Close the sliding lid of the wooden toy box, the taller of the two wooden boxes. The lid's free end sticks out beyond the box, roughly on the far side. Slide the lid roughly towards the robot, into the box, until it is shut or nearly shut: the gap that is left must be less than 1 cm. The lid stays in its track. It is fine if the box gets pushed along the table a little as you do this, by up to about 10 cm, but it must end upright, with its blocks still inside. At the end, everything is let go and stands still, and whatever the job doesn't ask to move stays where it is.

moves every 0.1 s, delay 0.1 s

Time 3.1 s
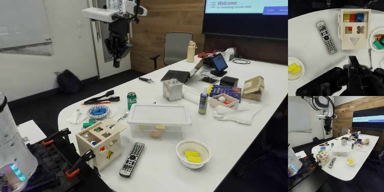C526 R471551411486599496427493568001e391449342

R487545525502501497500
R488544525501501497500
R488544524501501497500
R489544524501500497500
R489545524
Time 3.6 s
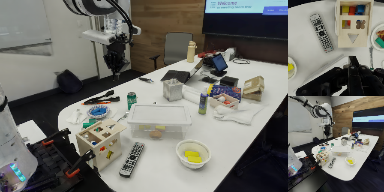C526 R468567419491600497425495566001e396448348

R490545524502501498500
R491546524502501498500
R492546524502501497500
R493546523
R493546523501501498500
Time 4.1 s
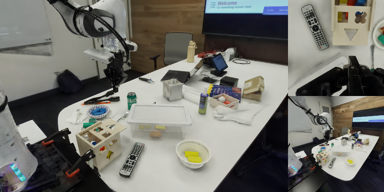C526 R466584427494600498424497565001e403450358

R494546522501501498500
R496546521501501498500
R498543519501501498500
R500537517501501498500
R501530516
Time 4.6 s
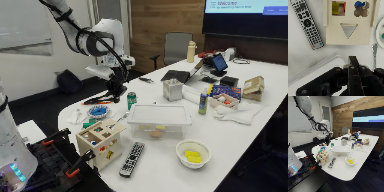C526 R465600433497600499424498564001e411453370

R502524514500501498500
R503519512
R503515510
R503512508500500498500
R503510507
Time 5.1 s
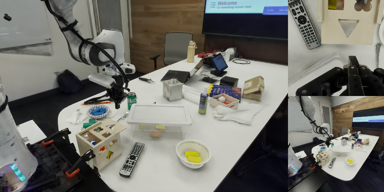C526 R465608437498600500424499564001e416457377

R502510507
R502509506
R502509506
R502506505
R501504505
